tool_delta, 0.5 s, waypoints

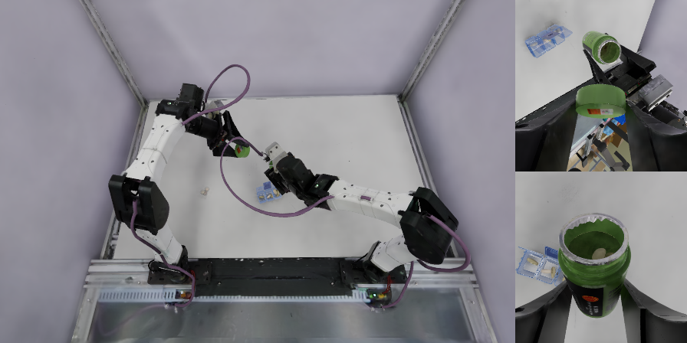R 54 829 460, -34 60 73, 78 -26 57, 49. L -81 707 487, 74 66 11, 64 -75 16, 49. Camera 955, -3 87 50, 100 4 0

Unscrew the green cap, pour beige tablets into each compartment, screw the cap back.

R539541538463533466457 L513518506495497444458
